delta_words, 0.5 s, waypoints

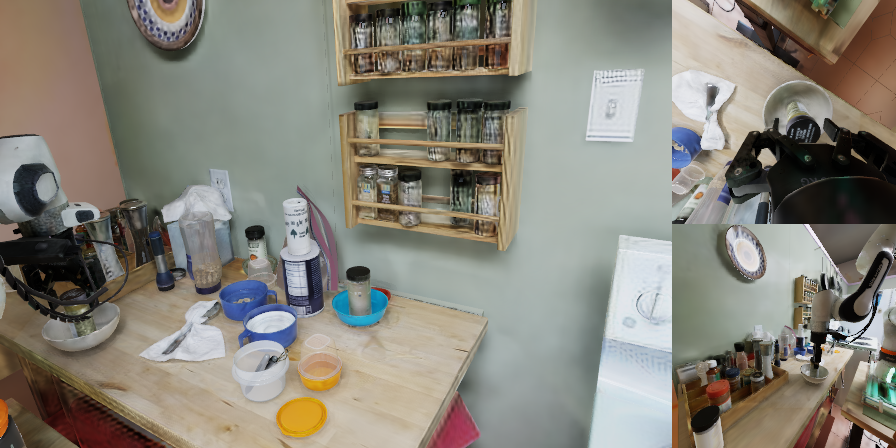R -557 442 799, 0 100 5, -100 0 5, 76. Camera 528, -2 35 94, 100 7 0

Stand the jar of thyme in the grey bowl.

R up 98 near 14 tipaway 0 open 1
